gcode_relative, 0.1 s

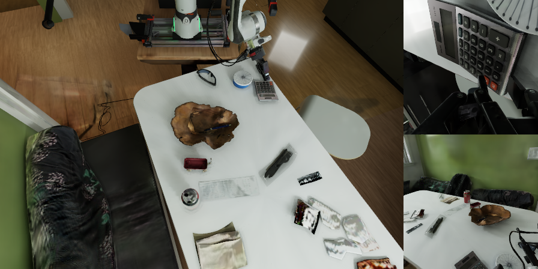R 331 428 30, 68 42 -60, -66 0 -75, 34. Camera 1101 66 878, -45 1 -89, 1 100 0

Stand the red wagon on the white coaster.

G91 G1 X-0.4 Y-0.4 Z-0.1 A0.0 B0.0 C0.0 S33.0
